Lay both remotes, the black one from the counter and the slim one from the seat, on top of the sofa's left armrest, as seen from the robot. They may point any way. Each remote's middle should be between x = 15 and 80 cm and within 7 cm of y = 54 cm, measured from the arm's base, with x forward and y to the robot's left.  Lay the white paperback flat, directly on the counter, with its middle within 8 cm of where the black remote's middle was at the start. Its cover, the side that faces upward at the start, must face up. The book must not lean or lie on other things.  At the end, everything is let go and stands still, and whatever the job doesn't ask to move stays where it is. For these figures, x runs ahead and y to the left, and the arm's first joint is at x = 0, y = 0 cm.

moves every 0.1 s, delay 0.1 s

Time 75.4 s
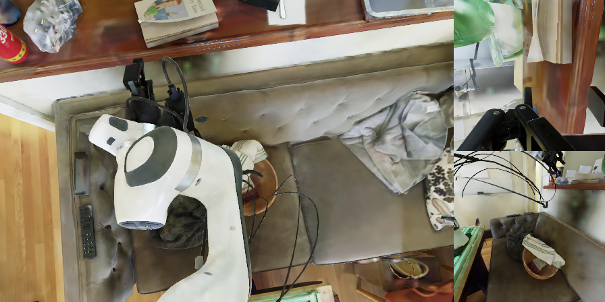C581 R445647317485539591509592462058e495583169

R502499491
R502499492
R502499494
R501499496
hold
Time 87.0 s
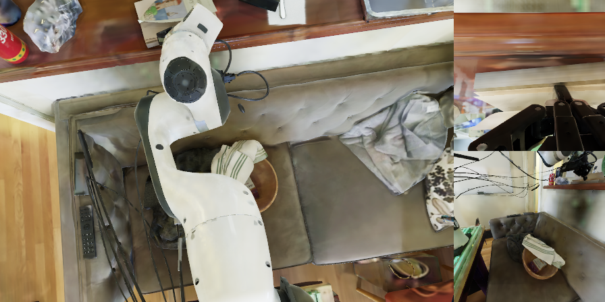C581 R464665355488571569401500483000e497604199

R470473497502506500500
R461480495503507499500
R461489494503507499500
R459495495503508499500
R460498498503508499500
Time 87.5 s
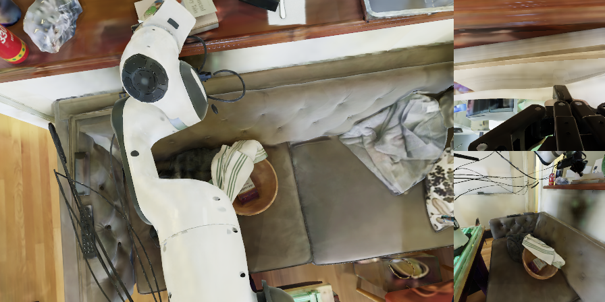C581 R449658354491568573401499489000e490605198

R462500501504508499500
R461501504504508499500
R460502506505508499500
R463502508505508499500
R471509518504507498500
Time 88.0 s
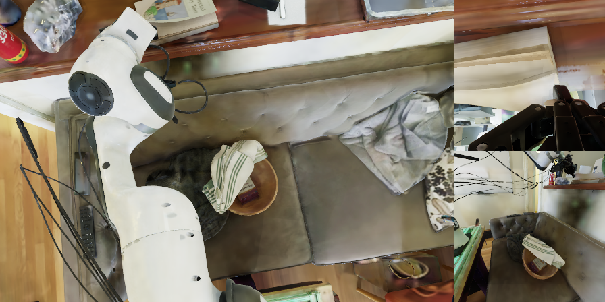C581 R432659353496564577400499496000e481610198

R479515528503506498500
R490520536503505498500
R497523541503504499500
R503522535502503500500
R506519528
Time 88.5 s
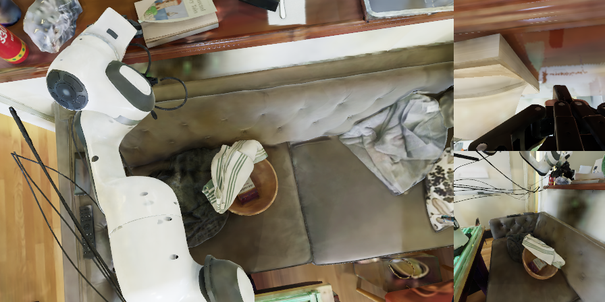C581 R427666361501562578400501500000e476623204

R510511518
R513503510
R515498502
R515496497
R516496492
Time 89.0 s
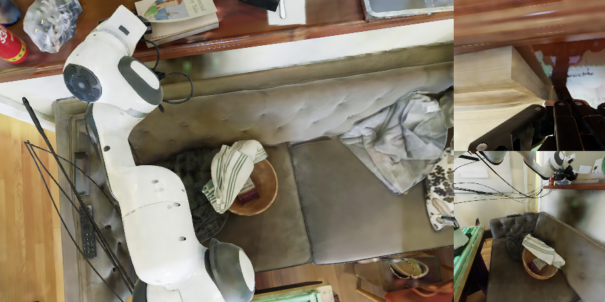C581 R430670366502561579400500502000e477630208

R519497488
R522497485
R523498483
R522498483
R519499485
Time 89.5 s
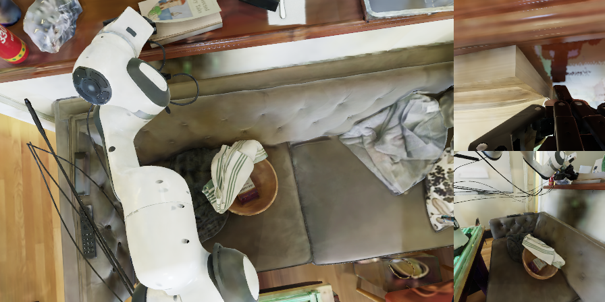C581 R433669364499561579400499500000e478625206

R517500485
R517500486
R517501485
R518501486
R516501487
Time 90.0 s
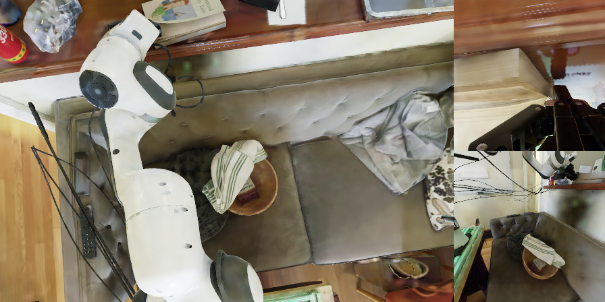C581 R436669362499561579400499500000e479621204

R514500489
R512500490
R511500491
R510500491
R510500492
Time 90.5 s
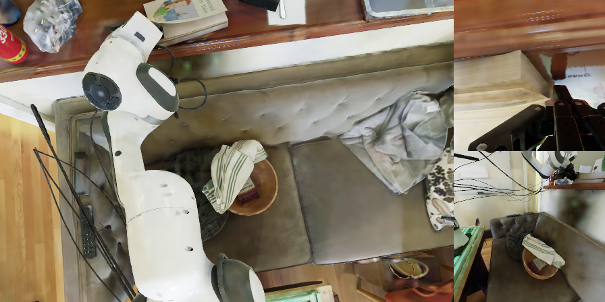C581 R437669361500561579400499500000e480619203

R508500493
R506501494
R504503496
R501503498
R500503499
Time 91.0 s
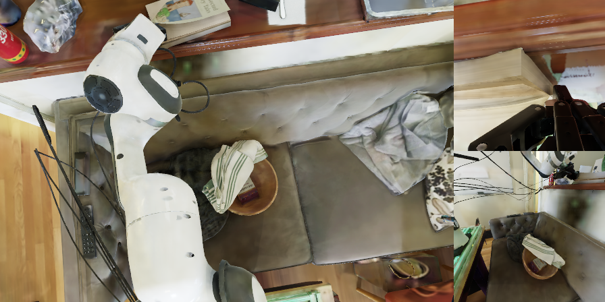C581 R440668359501562579400500501000e480616202

R499503501
R499502502
R499501502
R499500502
R499500502
R499500502
R499500502
R499500502
R499500502
R499500502
R499500502
R499500502
R499500502
R499500502
R494495499
R490489496
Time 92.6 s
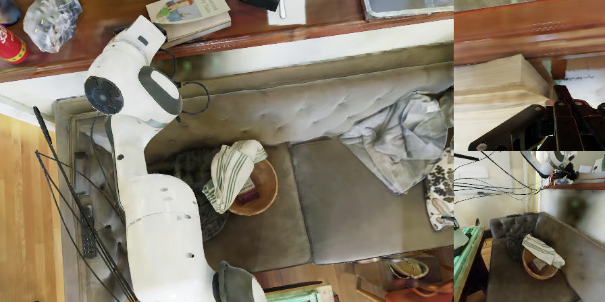C581 R440669359501562578400500501000e480615201

R486476484
R484465472
R487458456499500499540
R494456441498501499540
R503465433496502499540
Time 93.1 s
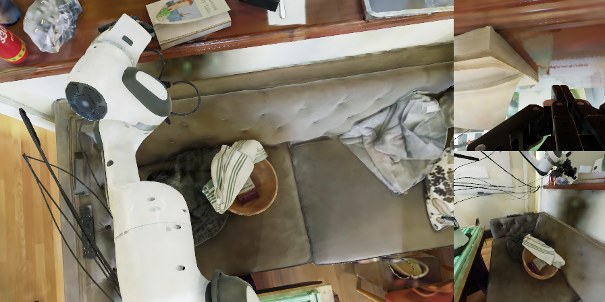C581 R432658354499558581400500499012e479610196

R510476429495502500540
R513487431494502500540
R514496443494501500540
R512500449495501501530
R511501455496500501521
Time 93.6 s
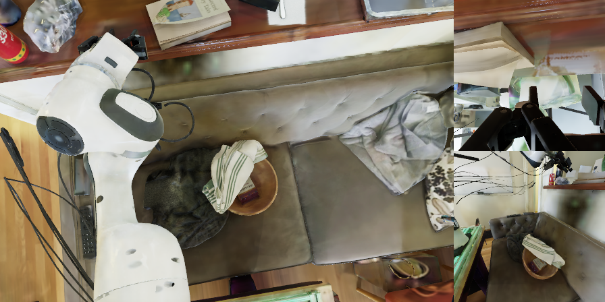C581 R433649338501559581400501501057e480596183

R509500458496500501513
R507499462497500501500
R505498466497499501500
R505499469
R504500472
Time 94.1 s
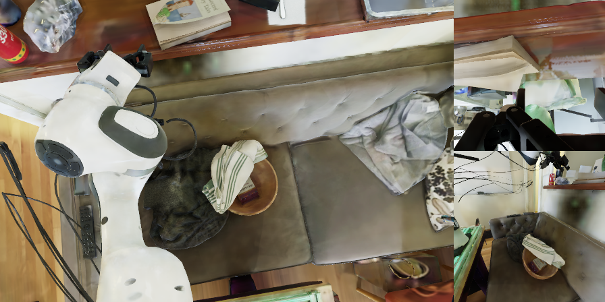C581 R435648331502560580400501501070e483591177

R504500474
R503499474
R503499475
R503499478
R503500481
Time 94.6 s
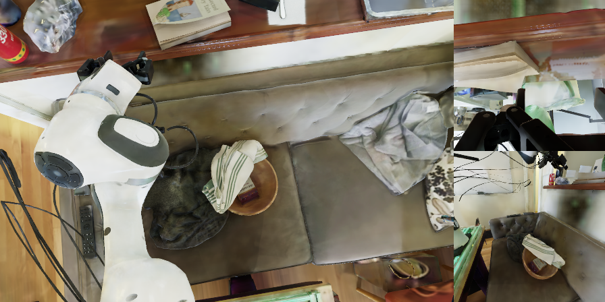C581 R436648327501560580400501501070e485589174

R503500484
R503501485
R502500487
R502500491
R501500495
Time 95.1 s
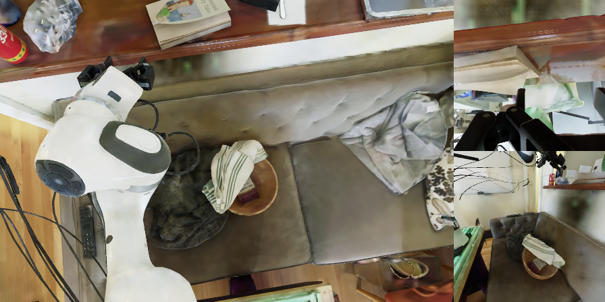C581 R436648323500561579400500500070e487587172

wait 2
R500500502
R500500502
R500500503
R499500503
R499500503
R499499503
R499499503
R499499503
R499499503
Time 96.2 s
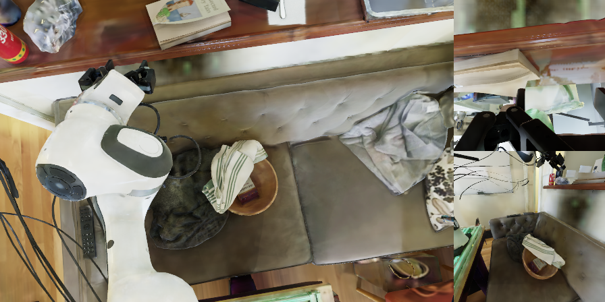C581 R437648322500562579400500501070e487586171

R499500502
R499501502
R499501502
R499501502
hold
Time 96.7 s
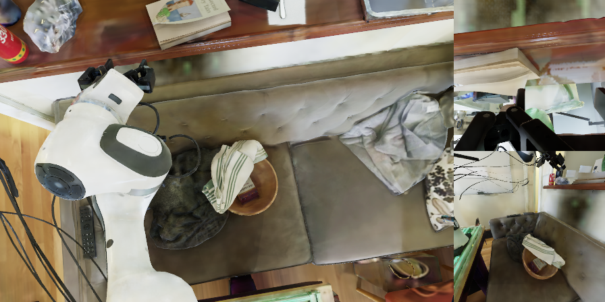C581 R436648322501562579400500501070e487586171

hold
hold
hold
hold
hold
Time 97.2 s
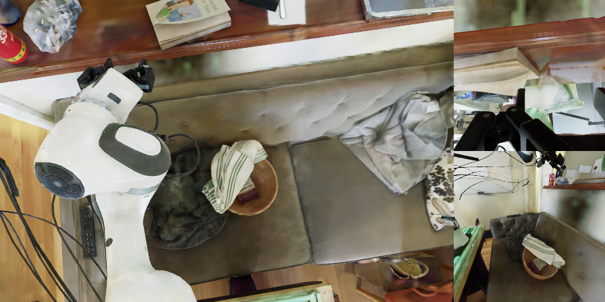C581 R436648322501561579400500501070e487586171

hold
hold
hold
hold
hold
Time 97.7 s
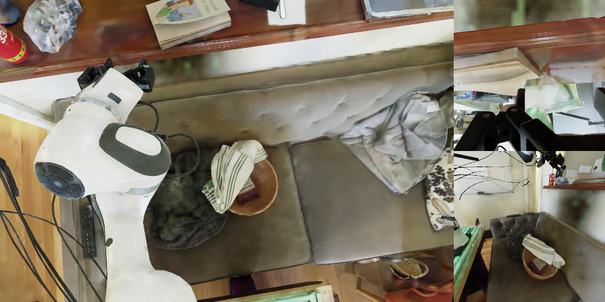C581 R436648322501561579400500501070e487586171

hold
hold
hold
hold
hold
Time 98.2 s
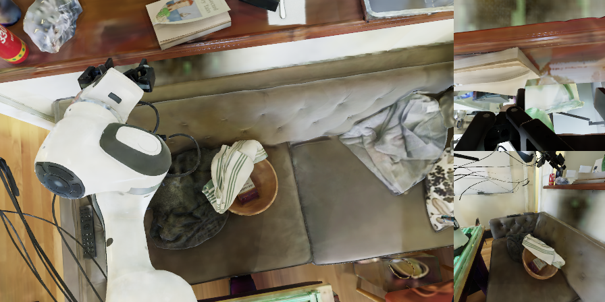C581 R436648322501561579400500501070e487586171

done
